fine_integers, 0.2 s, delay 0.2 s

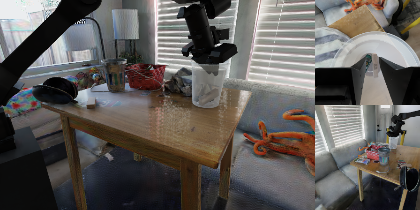R 557 -150 106, 43 -12 -90, -26 -96 0, 26. Camera 39 -481 229, 61 70 -37, 75 -66 -1
55697,-14979,10576,29735,-4002,6934,2553

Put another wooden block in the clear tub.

55398,-14861,13672,29370,-4023,8119,2607
